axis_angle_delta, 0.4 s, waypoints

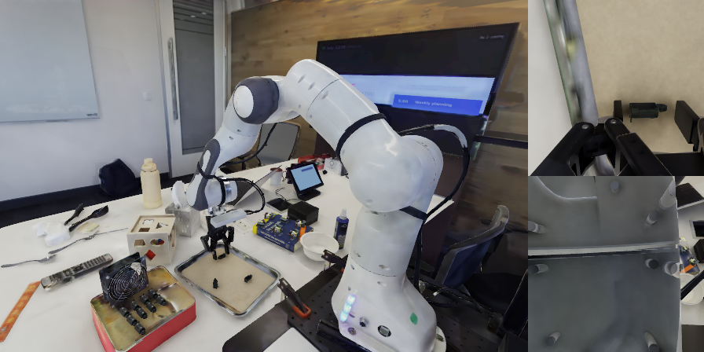R 551 -7 22, -28 2 -96, 5 100 1, 52. Camera -131 487 664, 65 -68 -35, -70 -71 6

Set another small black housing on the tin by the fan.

position: 0.2 0.1 0.1; rotation: 0.35 -0.47 -0.81 0.3; gripper: 4.8
